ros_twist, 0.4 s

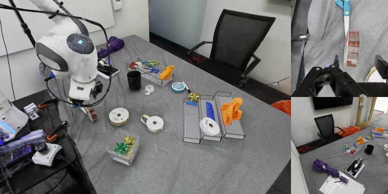R 326 -146 141, -6 41 -91, 99 13 -1, 64. Camera 255 -730 624, 41 62 -67, 81 -58 -4

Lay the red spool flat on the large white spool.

twist: {linear: {x: -0.002, y: -0.001, z: -0.006}, angular: {x: -0.01, y: 0.00, z: -0.03}}
gripper: {position: 0.064}
